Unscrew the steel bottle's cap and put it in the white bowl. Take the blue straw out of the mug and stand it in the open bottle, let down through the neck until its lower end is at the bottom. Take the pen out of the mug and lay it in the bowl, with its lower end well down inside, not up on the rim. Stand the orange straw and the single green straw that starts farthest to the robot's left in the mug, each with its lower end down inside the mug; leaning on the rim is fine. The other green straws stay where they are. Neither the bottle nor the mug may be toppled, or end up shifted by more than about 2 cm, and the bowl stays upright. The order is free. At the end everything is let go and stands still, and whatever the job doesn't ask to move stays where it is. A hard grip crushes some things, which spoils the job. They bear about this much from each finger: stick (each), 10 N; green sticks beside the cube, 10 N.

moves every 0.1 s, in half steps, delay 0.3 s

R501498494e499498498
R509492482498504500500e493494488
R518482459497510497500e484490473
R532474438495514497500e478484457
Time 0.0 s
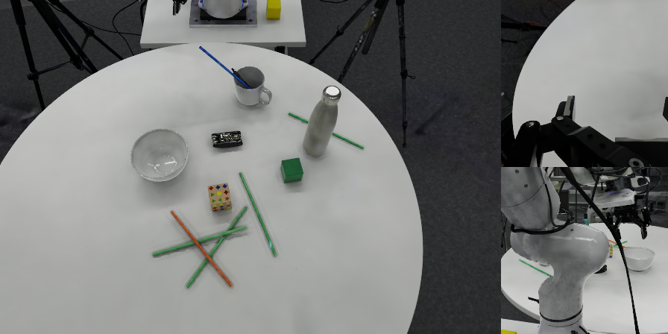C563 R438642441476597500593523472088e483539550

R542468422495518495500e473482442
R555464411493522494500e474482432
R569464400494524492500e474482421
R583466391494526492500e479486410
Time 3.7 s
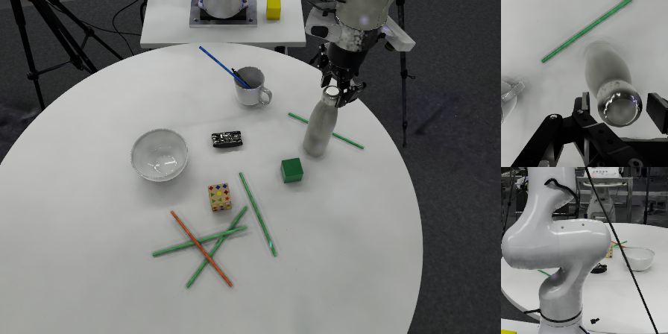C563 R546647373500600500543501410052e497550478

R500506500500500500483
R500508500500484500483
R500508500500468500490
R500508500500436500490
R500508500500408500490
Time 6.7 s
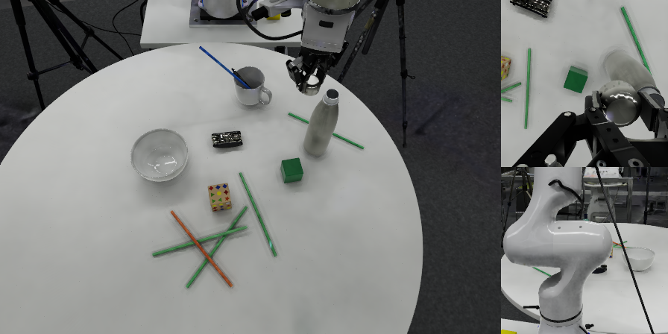C563 R528636370500600501586500552043e487546480

R436520492
R438522493
R438524493
R438526493
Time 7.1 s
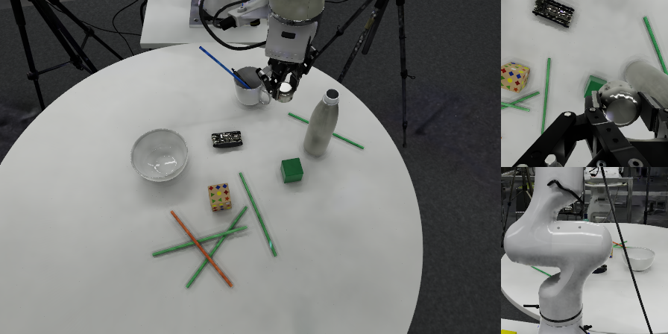C563 R512641368500600501586500552043e483546480

R438528493
R440530491
R438530491
R438530491498502500490
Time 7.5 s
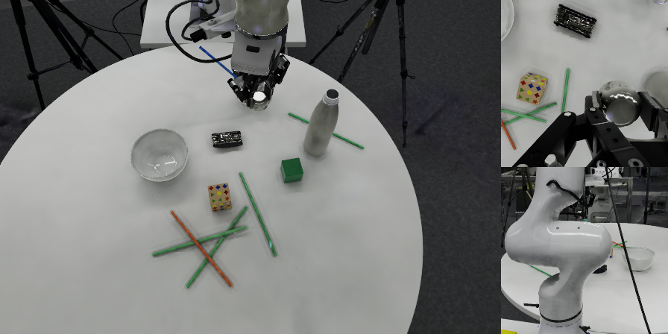C563 R500646366500600501586500552043e480546479

R438528491
R440528491
R441528489
R439530489
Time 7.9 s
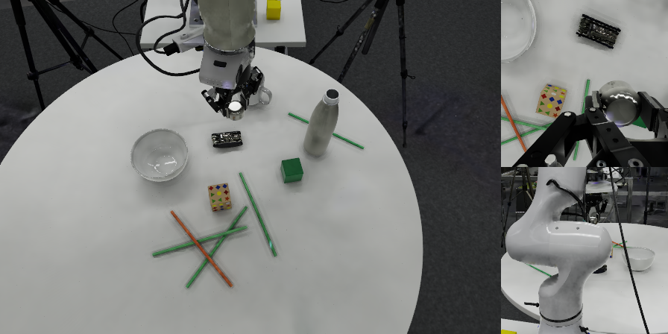C563 R487652364500600500586500551043e477547477

R439528489
R439528489
R439526489
R439528489
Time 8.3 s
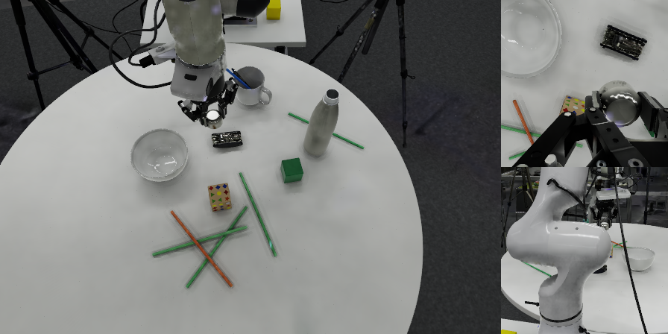C563 R473658363500600500586500551043e473549474

R439528489
R439528489
R439528489
R439528489
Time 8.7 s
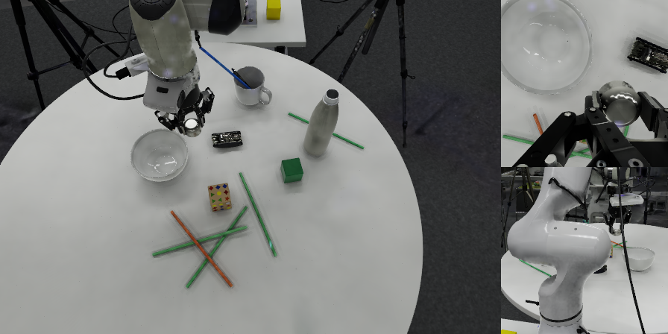C563 R460664361500600500586500551043e469552471

R441532489
R443536488
R449534489
R467546492
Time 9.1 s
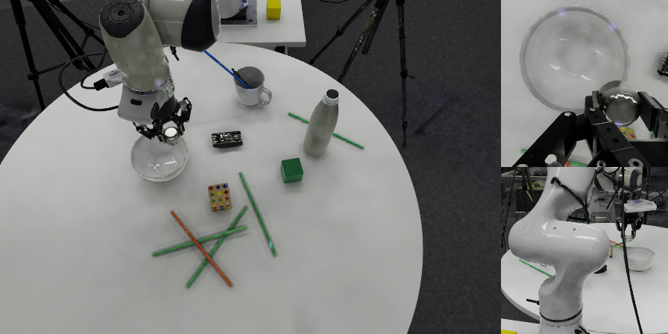C563 R447671359500600500586500551043e465556467

R485558494
R493562494
R495558497
R495546497
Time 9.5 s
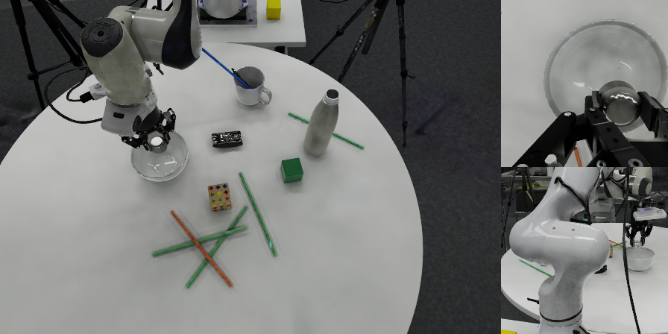C563 R439681358500600501586500551043e462561462

R499542498
R499534498
R500526498
R499516498
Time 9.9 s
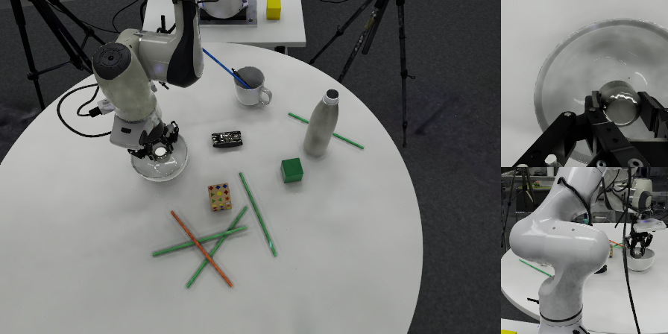C563 R439692358500600500586500551043e460566459

R499514498
R499514498
R499514498
R499514498
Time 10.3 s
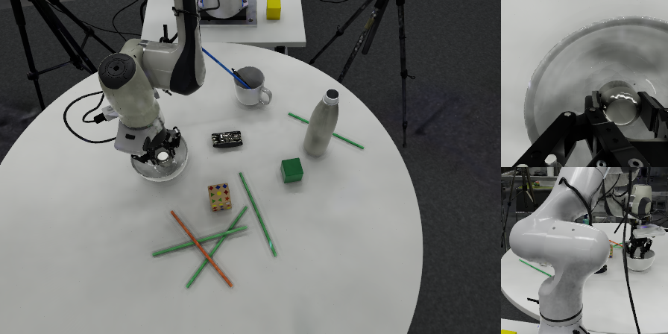C563 R439696358500600500586500551043e460569457

R499514498
R499512498
R499506498
hold
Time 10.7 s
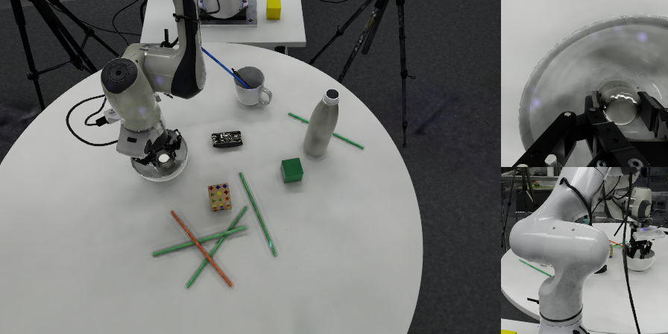C563 R439700358500600500586500551043e460571456

hold
hold
R500500500500502500514
R500498500500502500512
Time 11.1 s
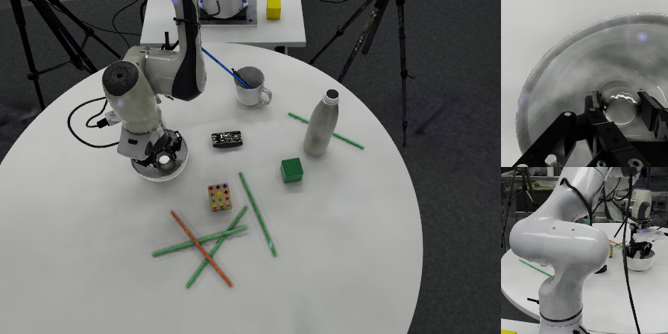C563 R438700357500600500586500551043e460571455

R500498500500500500512
hold
R501472502
R501442502
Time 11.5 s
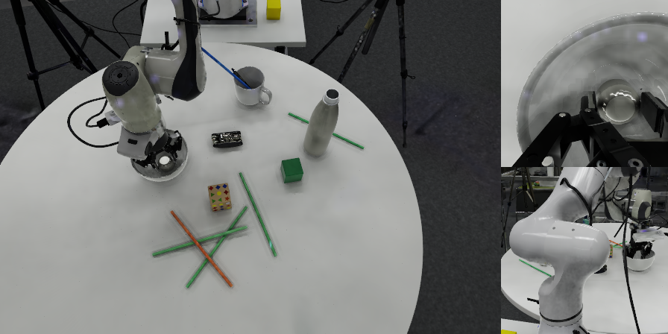C563 R438700357500600500586500550055e460571456

R501402504
R501388504
R499386504500500500473
R500388502500500500473
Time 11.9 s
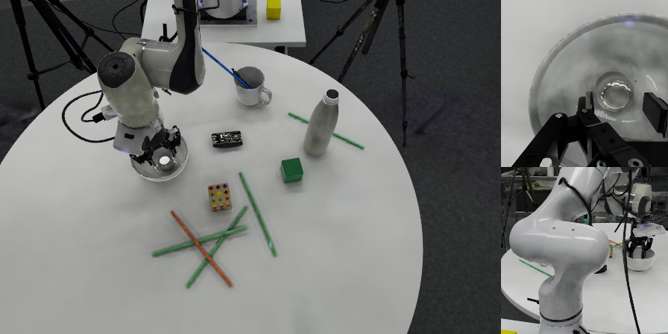C563 R439689357500600500586500551055e461566459

R500438502502500499476
R501486502502502499486
R500518498
R501508496
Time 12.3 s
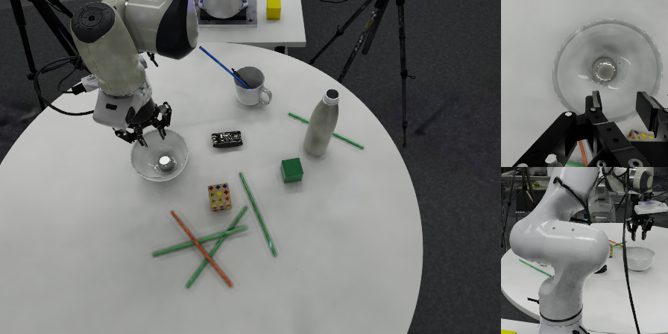C563 R438666358500600500586500551032e462558466

R500496498
hold
hold
hold
